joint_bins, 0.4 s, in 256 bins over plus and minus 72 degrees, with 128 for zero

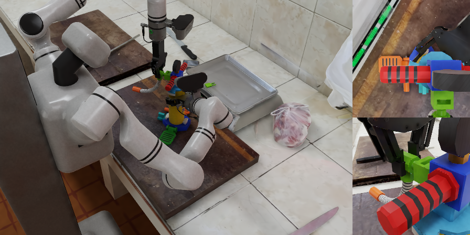R joints 26 96 -95 -88 -85 -69 121, 361 -10 169, 17 86 -49, 98 -19 0, 58. L joints -104 -75 134 65 73 102 -186, 328 49 254, 0 1 -100, -85 -52 -1, 20. Camera -221 -833 1010, 42 60 -68, 82 -58 0

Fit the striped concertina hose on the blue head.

128 128 128 128 128 128 128 179 126 125 129 122 129 129 130 21
